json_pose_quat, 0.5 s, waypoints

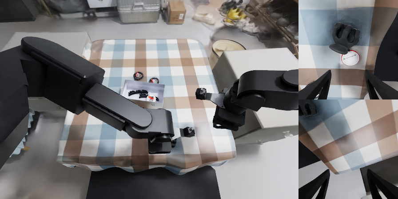R 387 -207 130, 0 0 -100, 92 -39 0, 65. L 325 -6 57, 0 0 -100, -100 -6 0, 59. Base. Camera 216 24 545, 49 0 -87, 1 -100 0
{"right": {"position": [0.387, -0.207, 0.130], "rotation": [0.003, -0.834, -0.551, 0.000], "gripper": 0.065}, "left": {"position": [0.325, -0.006, 0.057], "rotation": [0.000, -0.729, 0.685, -0.002], "gripper": 0.059}, "base": [0.000, 0.000, 0.000]}

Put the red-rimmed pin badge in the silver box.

{"right": {"position": [0.387, -0.208, 0.130], "gripper": 0.067}, "left": {"position": [0.321, -0.007, 0.010], "rotation": [0.000, -0.736, 0.677, -0.003], "gripper": 0.061}, "base": [0.000, 0.000, 0.001]}
